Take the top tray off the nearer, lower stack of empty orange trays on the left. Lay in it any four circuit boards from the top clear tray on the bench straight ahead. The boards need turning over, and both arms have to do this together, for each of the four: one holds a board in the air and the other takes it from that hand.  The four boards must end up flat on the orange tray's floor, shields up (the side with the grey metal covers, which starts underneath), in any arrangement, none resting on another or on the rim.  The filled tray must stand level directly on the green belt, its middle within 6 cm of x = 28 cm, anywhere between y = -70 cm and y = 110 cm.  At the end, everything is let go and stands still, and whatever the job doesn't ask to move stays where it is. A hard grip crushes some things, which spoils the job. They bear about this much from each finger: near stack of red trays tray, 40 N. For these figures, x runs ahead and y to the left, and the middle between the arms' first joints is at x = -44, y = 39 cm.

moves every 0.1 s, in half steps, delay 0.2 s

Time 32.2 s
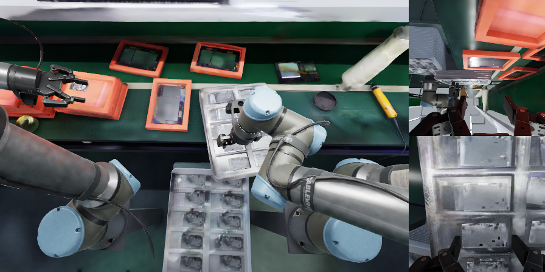C570 R529677302494600502599506515080 L404641338587550506493499600063

R498500502500500500460
R498500500500500500472
R498500500500500500482
R498502500
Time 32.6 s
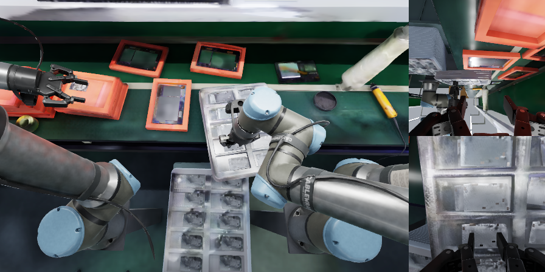C570 R529677302494600502599506515032 L404641338587550506493499600063

R498502502
R498504502
R498506500
R500506500
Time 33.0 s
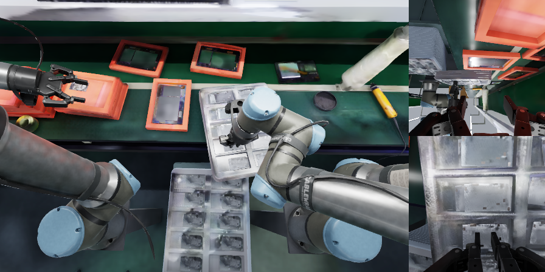C570 R528677302494600502599506515021 L404641338587550506493499600063

R500504498
R500502498
hold
R498502500
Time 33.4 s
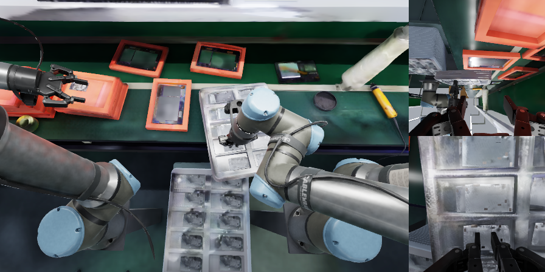C570 R528677302494600502599506515021 L404641338587550506493499600063

R496502499
R494502499
R494500497
R494500497
R494500497
R494500499
